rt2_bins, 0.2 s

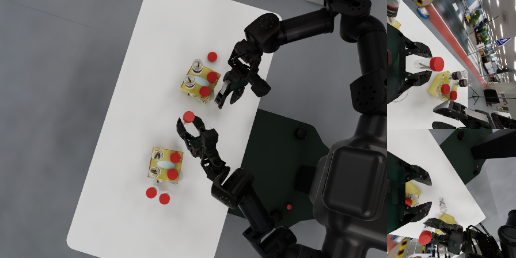R 376 -166 115, 3 61 -79, 63 60 49, 57. L 508 -70 130, 64 -58 -51, -76 -58 -29, 38. Camera 441 39 1372, 2 -6 -100, -95 -31 0

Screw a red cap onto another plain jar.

0 129 105 122 115 124 142 107 136 113 111 108 138 121 192
